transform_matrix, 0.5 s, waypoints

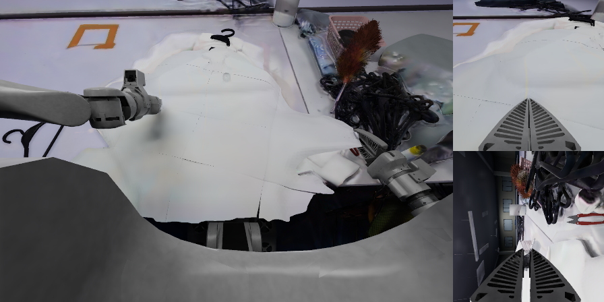R 260 -422 132, 96 23 -16, -16 -4 -99, 11. L 418 300 127, 73 2 -68, 2 -100 -1, 0. Base. Head 0 60. Camera -110 26 653, 50 1 -87, 0 -100 -1
right matrix: 0.233 -0.157 0.960 0.260 -0.972 -0.040 0.230 -0.422 0.002 -0.987 -0.162 0.132; gripper: 0.011
left matrix: 0.684 0.019 0.730 0.418 0.008 -1.000 0.019 0.300 0.730 -0.007 -0.684 0.127; gripper: 0.000
base: 0.000 0.000 0.000
head: 0.000 1.043

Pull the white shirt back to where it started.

right matrix: 0.224 -0.140 0.964 0.280 -0.975 -0.036 0.221 -0.417 0.004 -0.990 -0.144 0.133; gripper: 0.006
left matrix: 0.691 0.019 0.723 0.418 0.007 -1.000 0.020 0.305 0.723 -0.009 -0.691 0.122
head: 0.000 1.041
